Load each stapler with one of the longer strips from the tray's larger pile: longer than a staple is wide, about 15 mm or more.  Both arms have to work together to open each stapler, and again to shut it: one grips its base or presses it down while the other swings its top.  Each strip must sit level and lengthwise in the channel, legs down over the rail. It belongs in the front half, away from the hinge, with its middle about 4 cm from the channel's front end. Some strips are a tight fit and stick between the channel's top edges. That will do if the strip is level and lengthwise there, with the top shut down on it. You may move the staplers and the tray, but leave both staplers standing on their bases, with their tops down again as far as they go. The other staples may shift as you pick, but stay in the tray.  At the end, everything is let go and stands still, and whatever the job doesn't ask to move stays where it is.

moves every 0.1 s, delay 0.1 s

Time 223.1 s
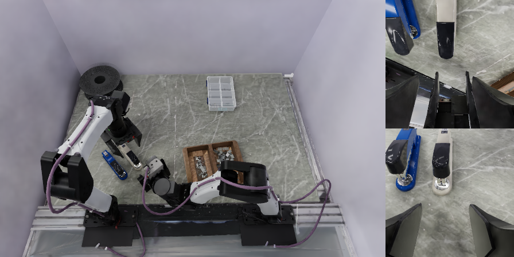C559 R455722337433523571572498569061 L444708352495600499574504568070

hold
hold
hold
hold
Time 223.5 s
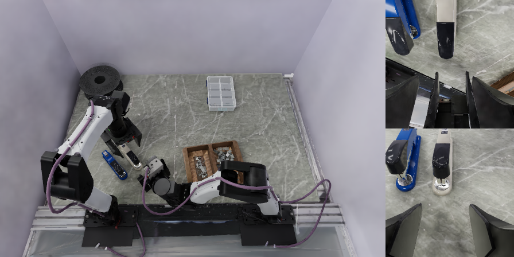C559 R455722337433523571572498569061 L444708352495600499574504568070

done
